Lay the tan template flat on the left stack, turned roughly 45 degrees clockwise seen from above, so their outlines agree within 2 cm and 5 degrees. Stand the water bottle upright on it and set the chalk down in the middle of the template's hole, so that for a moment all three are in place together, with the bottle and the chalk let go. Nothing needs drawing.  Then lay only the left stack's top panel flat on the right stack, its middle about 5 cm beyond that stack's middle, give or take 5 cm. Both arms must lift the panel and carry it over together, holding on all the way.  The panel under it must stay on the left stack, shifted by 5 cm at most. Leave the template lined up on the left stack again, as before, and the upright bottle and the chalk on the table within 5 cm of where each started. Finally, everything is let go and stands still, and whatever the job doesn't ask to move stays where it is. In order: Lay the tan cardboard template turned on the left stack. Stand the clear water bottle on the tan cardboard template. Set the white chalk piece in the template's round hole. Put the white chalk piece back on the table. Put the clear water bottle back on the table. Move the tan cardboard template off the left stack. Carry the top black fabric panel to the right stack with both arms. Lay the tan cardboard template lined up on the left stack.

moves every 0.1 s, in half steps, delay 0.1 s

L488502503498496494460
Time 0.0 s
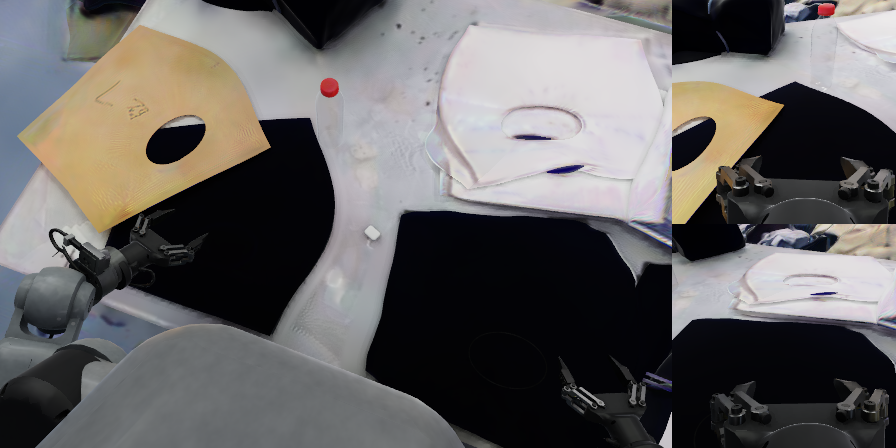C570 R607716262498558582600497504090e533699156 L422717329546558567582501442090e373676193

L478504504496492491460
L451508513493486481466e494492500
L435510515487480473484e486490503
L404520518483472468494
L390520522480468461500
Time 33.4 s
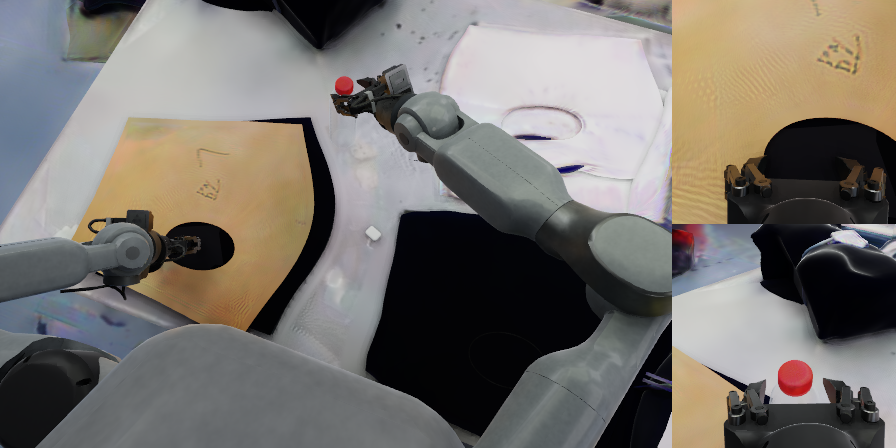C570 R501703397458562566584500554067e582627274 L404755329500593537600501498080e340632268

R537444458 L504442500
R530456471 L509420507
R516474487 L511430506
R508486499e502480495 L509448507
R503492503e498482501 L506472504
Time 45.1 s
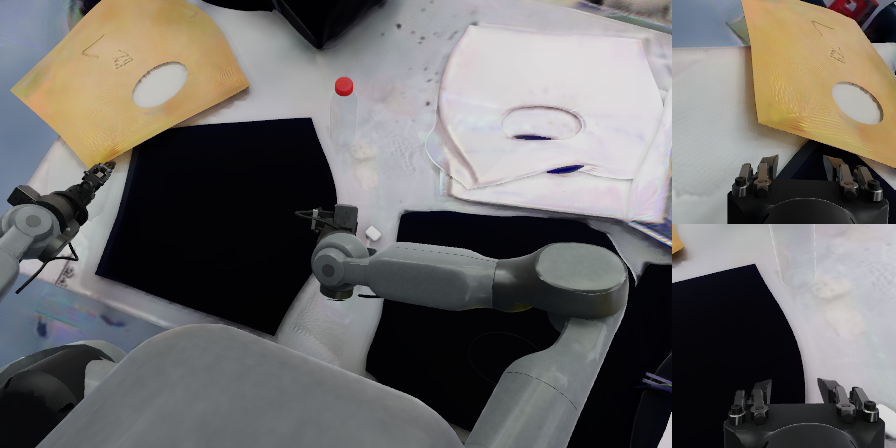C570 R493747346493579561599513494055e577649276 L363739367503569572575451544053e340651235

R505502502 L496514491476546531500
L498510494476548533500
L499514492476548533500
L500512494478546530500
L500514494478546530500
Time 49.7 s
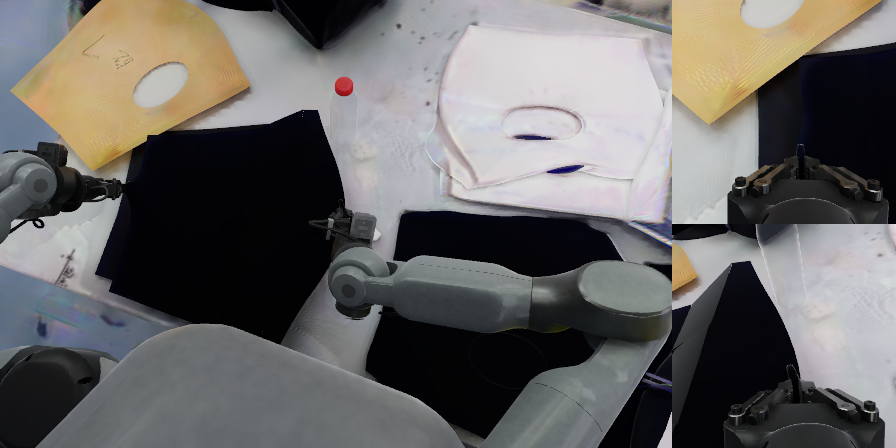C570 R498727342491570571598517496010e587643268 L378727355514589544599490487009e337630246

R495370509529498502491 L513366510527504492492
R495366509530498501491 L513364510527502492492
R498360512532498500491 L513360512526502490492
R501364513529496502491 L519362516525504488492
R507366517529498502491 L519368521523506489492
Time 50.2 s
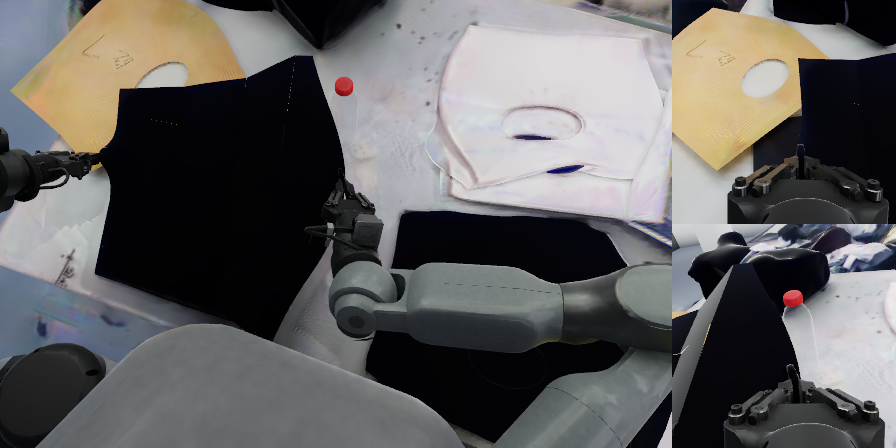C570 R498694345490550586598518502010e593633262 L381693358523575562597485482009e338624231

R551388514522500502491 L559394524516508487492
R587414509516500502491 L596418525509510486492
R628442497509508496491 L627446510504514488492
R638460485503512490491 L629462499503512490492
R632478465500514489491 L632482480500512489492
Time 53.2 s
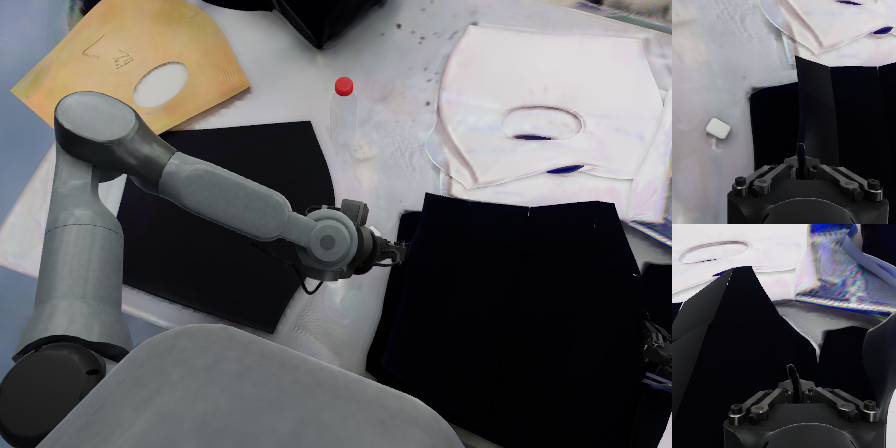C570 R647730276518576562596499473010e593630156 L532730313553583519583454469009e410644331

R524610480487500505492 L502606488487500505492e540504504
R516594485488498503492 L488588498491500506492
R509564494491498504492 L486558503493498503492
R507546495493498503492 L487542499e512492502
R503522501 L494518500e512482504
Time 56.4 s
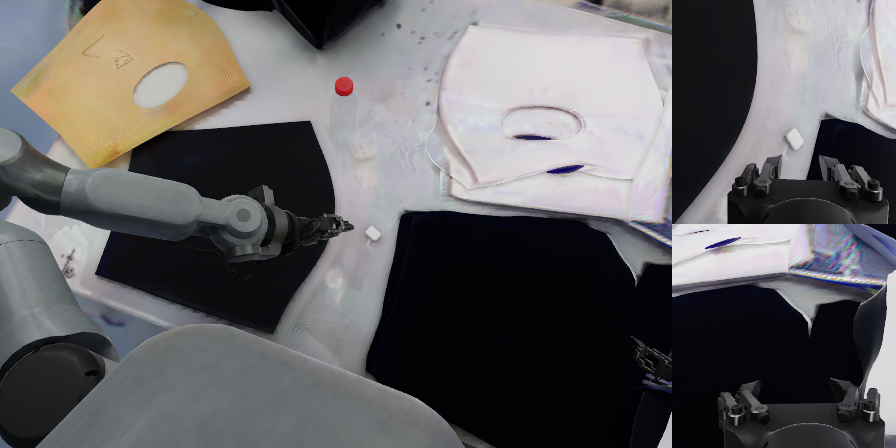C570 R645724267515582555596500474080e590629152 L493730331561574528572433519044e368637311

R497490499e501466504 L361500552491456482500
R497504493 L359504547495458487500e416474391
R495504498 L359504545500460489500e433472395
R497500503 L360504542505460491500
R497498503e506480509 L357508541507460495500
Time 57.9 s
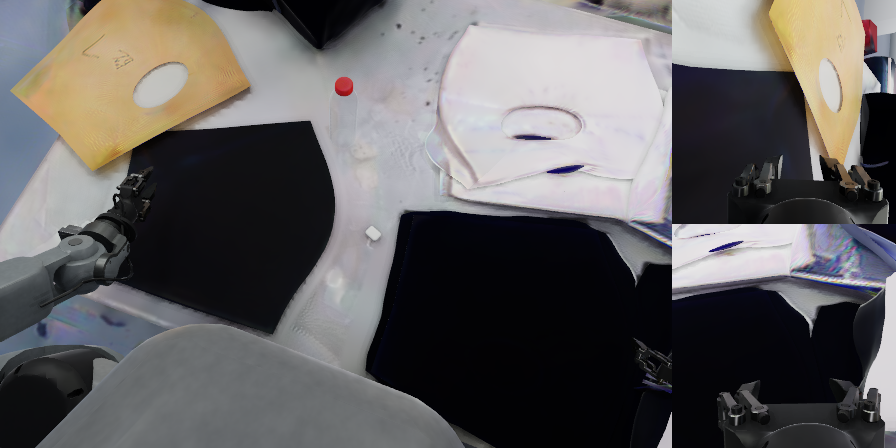C570 R645722267515582556597500474080e590619153 L385735363501551586503414551044e339644243

L384518528513448499500
Re504478509 L381520525513448499500e543614455
Re504478511 L396536530510456498500e551622467
R499504496 L412554532508462499500
L444558528504478500500
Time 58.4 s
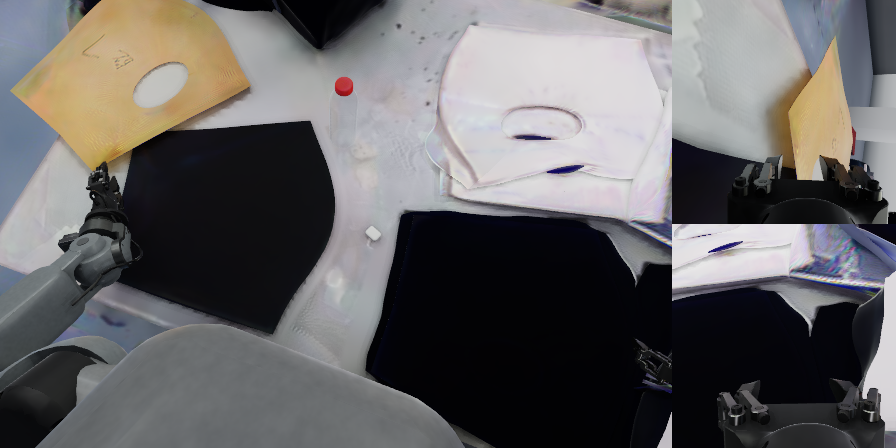C570 R645722266515582556597500474080e591617154 L360741370468543584485410540044e347668234

L476558522500494500500e545570500
L488542513e542560488
L488530507
Re504484509 L490510508
Re504486509 L496504501e511512496
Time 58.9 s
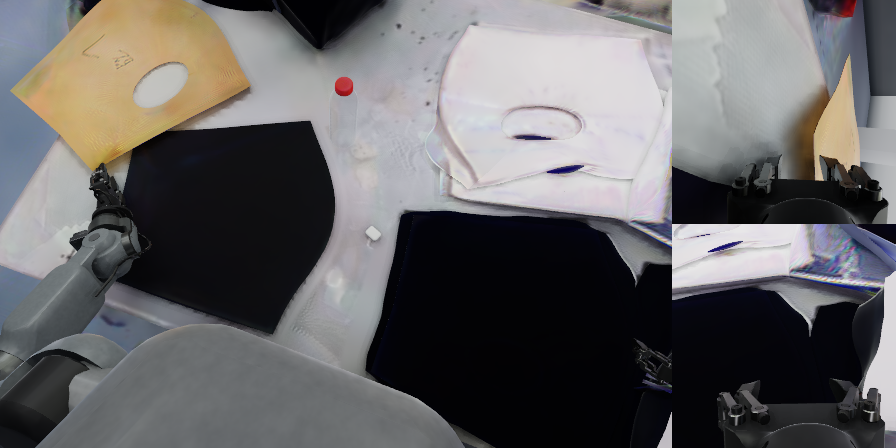C570 R645722267515581556596500474080e591616155 L354751375463543583482409539044e355682234

R499504496 Le510510492
hold
hold
hold
L497502508
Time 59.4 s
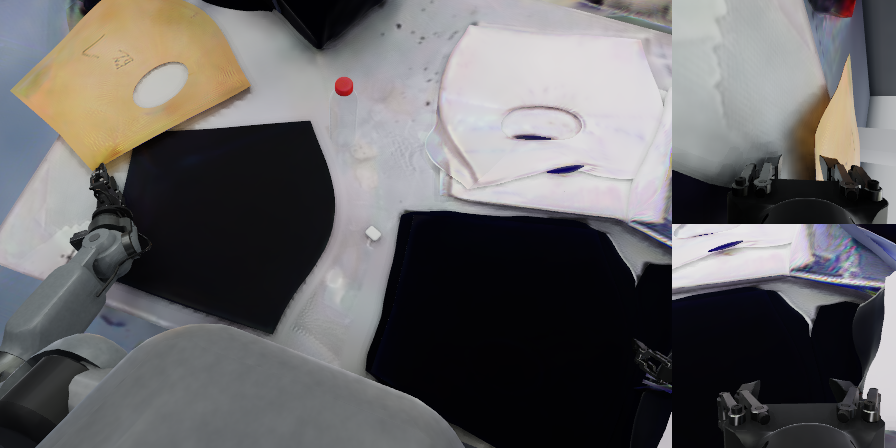C570 R645722267515582556597500474080e591615155 L354751374463542583483409539044e357684234

L493504516
L489504521e526530501
L488502524e532536498
L485502521
L486502518
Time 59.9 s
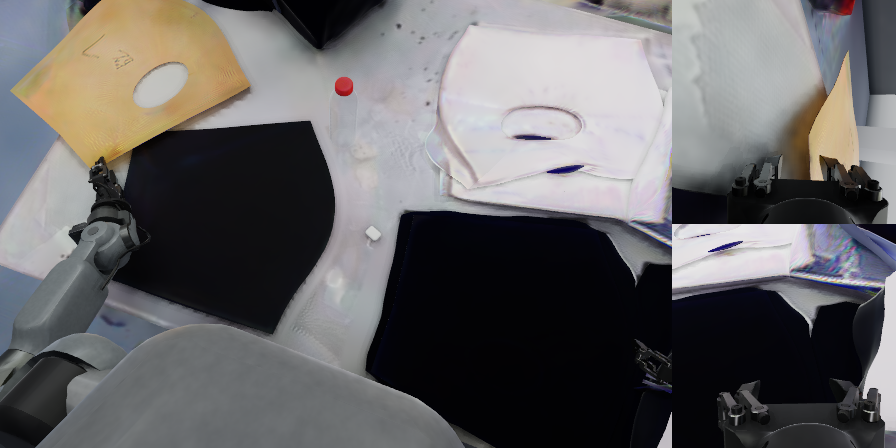C570 R645722267515582556597500474080e591615155 L352751380463542583482409538044e361688235

L494504507500500500483
L500504496500500500483e517516489
L505502490500500500470e521518483
L503498492502498499479
L501494497503500501477
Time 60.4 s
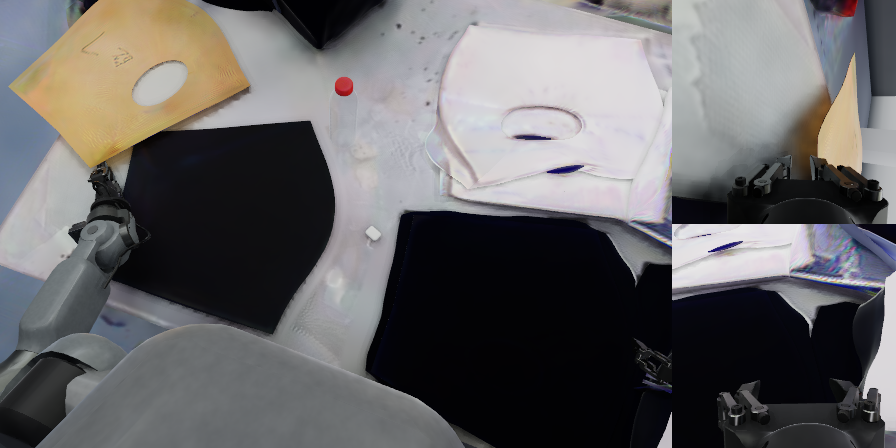C570 R645722267515582556597500474080e591615155 L352752380463543583482410538013e363691234

L500498496501500502487
L498488490506500504495
L498480484511500506500
L496464474521500511500e535520452
L494446468532500515496e548526441
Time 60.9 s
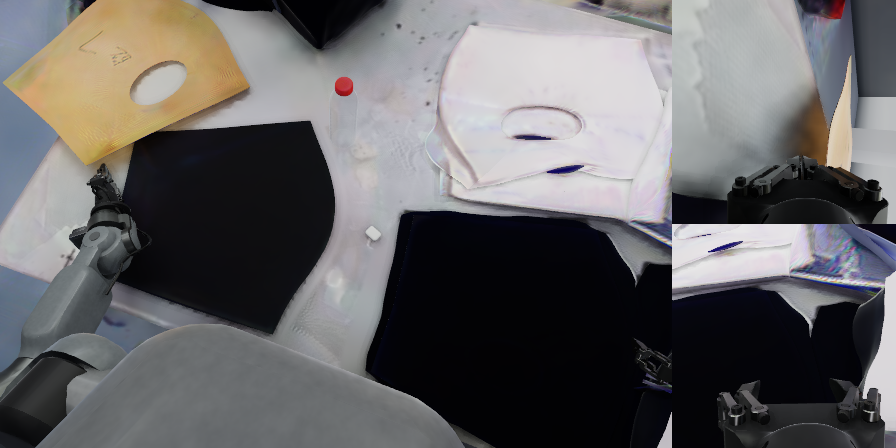C570 R645722267515582556597500474080e591615155 L352747377461532587487405529004e366692229

L494448468536498514497
L493448477534500515497
L492466486524500512498
L492478490516498509499
L497486497509500505499
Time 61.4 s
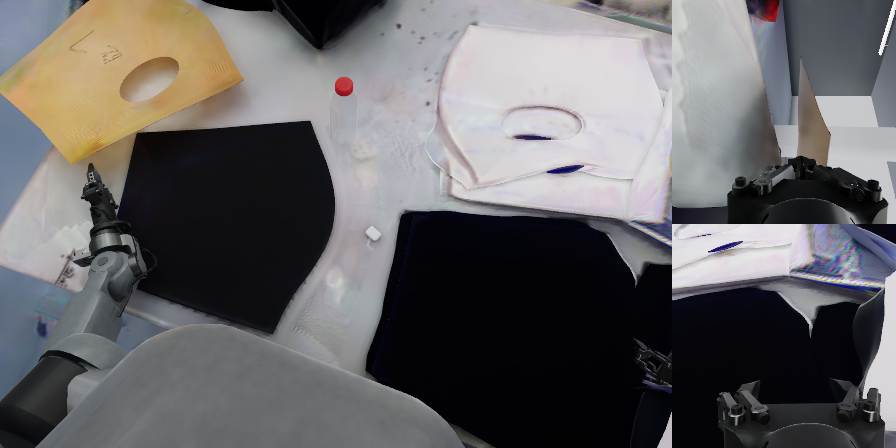C570 R645722267515582556597500474080e591615155 L351736372459505591498400504002e374697222

L498492501
L498494501
L498494501
L498496501
L498496501
hold
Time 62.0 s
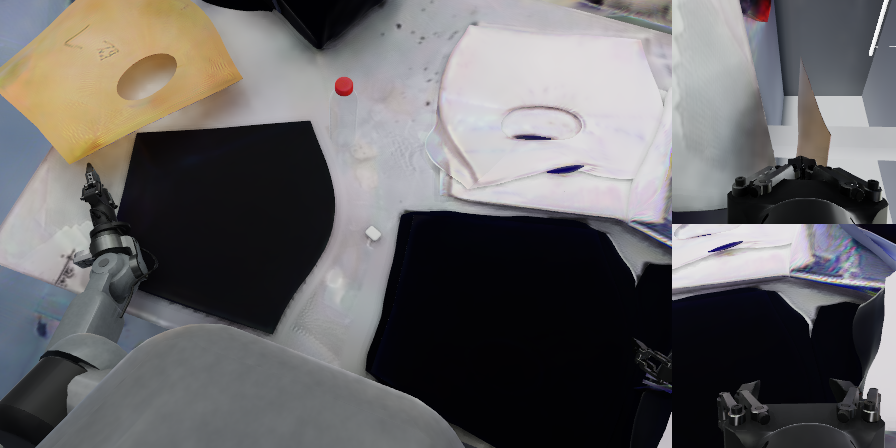C570 R645722267515582556597500474080e591615155 L351736372459504591498400503002e374697221

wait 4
L503500490500504500499
L505500479500508500499
L507502458499516498499
L510502444499524498499
L511504425500532500499
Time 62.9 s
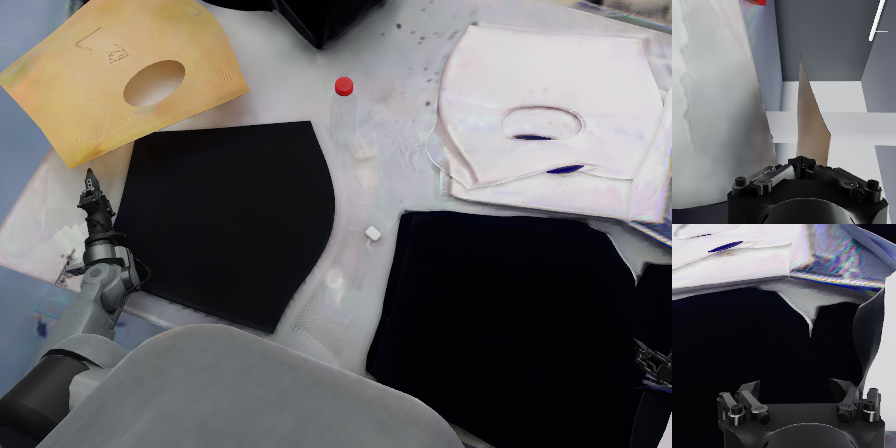C570 R645722267515582556597500474080e591615155 L353735365471503596498400503002e371690215

L514504415499536498499
L511508408497538499499
L510508406498538501499
L510508404496538501499e473440470
L510510404496538501499e477446479
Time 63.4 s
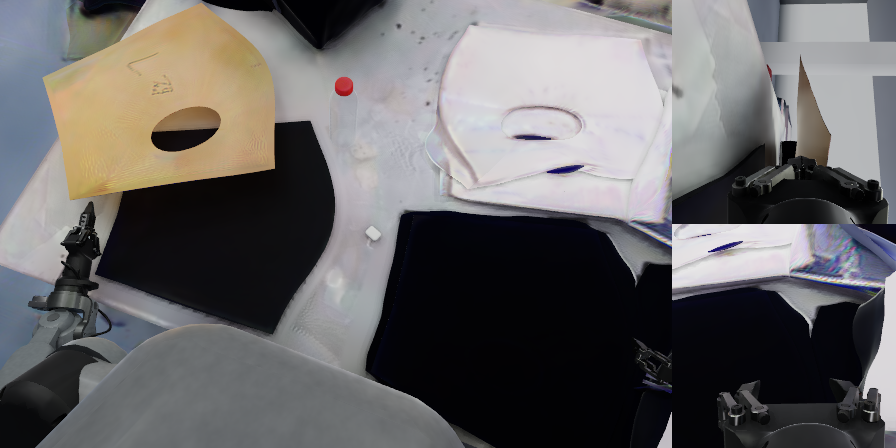C570 R645722267515582556597500474080e591615155 L359735342508503600498400503002e361674205

L508504405499538503499
L508504406497538503499
L508504406495538504499
L511504408496538506499
L508510426498530507499
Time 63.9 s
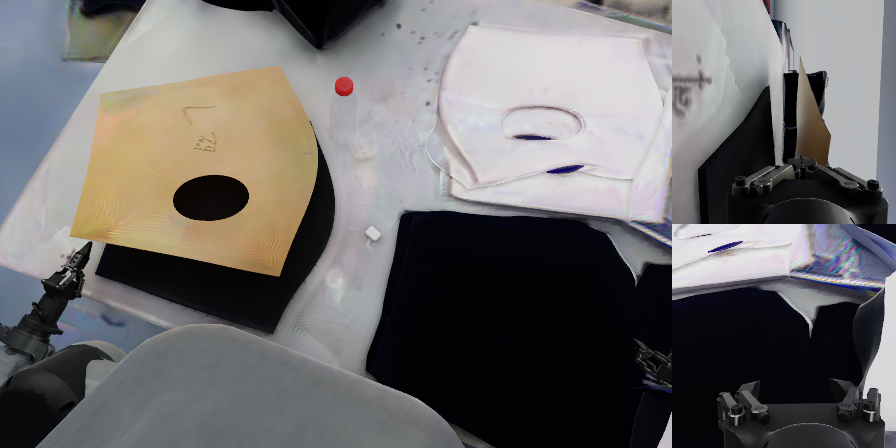C570 R645722267515582556597500474080e591615155 L364733319543503590502400503002e354661205

L503514443499522509499e474472527
L501516470502510510499e483484522
L499520487502502510499
L502512495501500504514
L502500499500500500511
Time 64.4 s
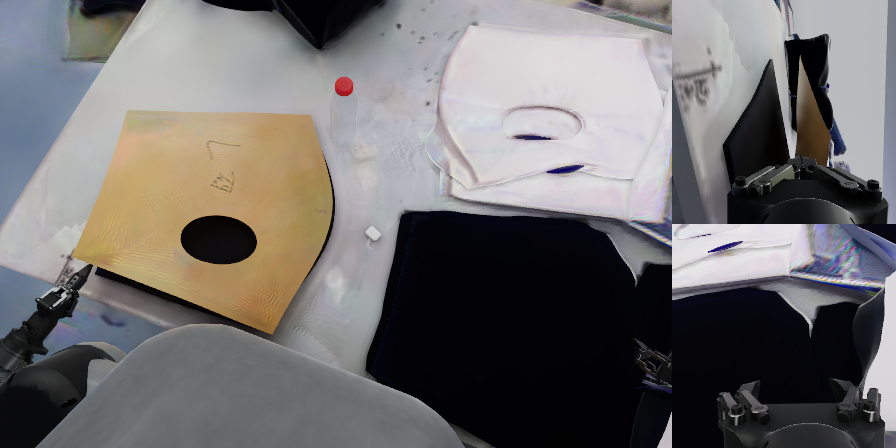C570 R645722267515582556597500474080e591615155 L364736312552505586509400500004e350656209

L499510498489500504516
L499520498480498508509
L502536499469498510513
L506552498460498513508
L506550500464500512508e475446525
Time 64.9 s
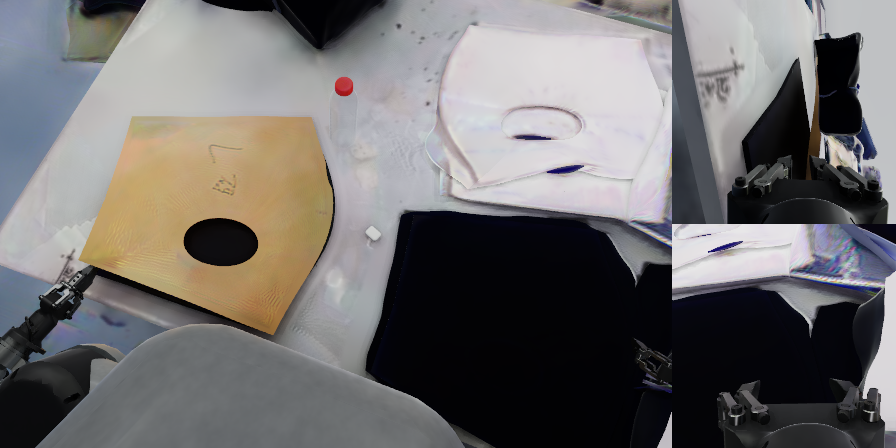C570 R645722267515582556597500474080e591615155 L364744312549528583517404522025e348650209

L506544500469500510500e476456531
L499530487483500505500
L492508475
L478494459
L468484446e496458495
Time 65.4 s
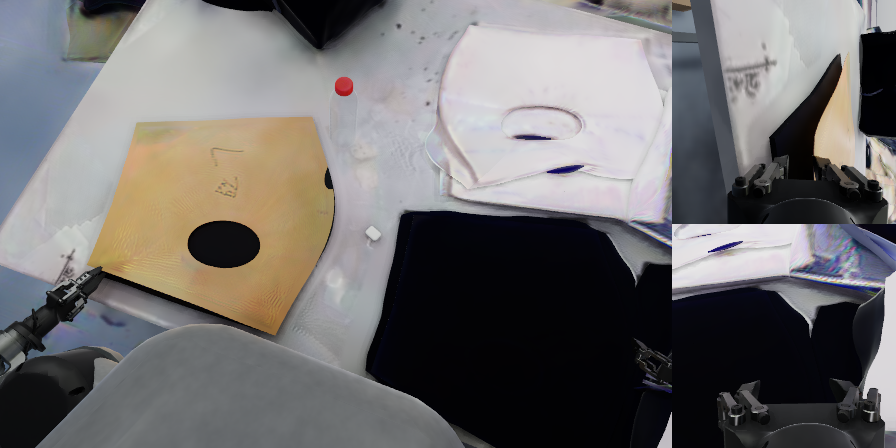C570 R645722267515582556597500474080e591615155 L363748308548539578520408534029e345640211

L467450453497498503540e494428496
L471422464497500503540
L479416485500500500540
L480430499500500500521
L486450503500500500509
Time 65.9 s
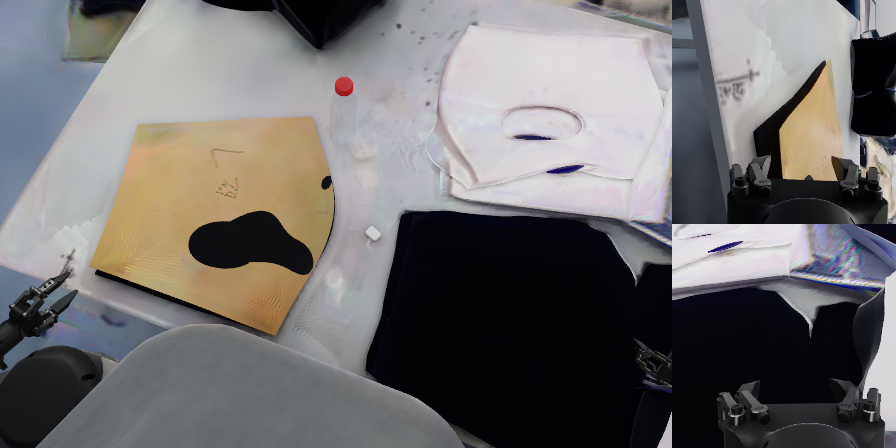C570 R645722267515582556597500474080e591615155 L356733302547540578521409535074e345627209

L488466503
L493484498
L497496497
hold
hold
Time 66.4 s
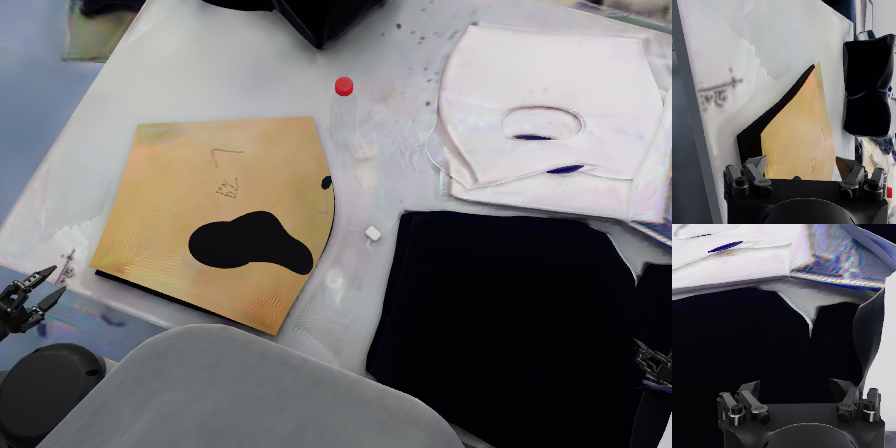C570 R645722267515582556597500474080e591615155 L355727302548540578521408534080e345621209

hold
hold
hold
hold
hold
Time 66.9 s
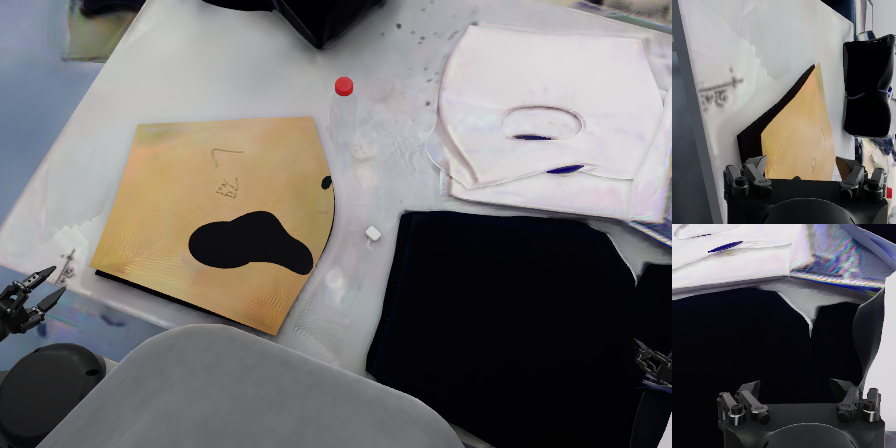C570 R645722267515582556597500474080e591615155 L355727302547540578521408534080e345621209

hold
hold
hold
hold
hold
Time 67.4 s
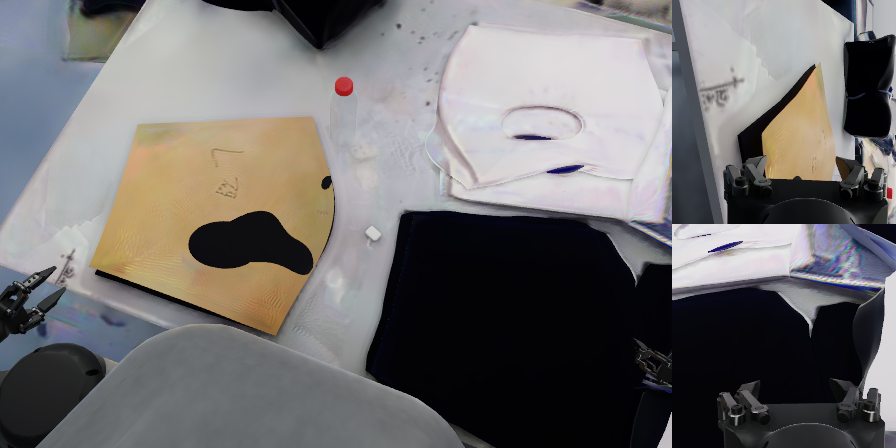C570 R645722267515582556597500474080e591615155 L355727302547540578521409535080e345621209

done
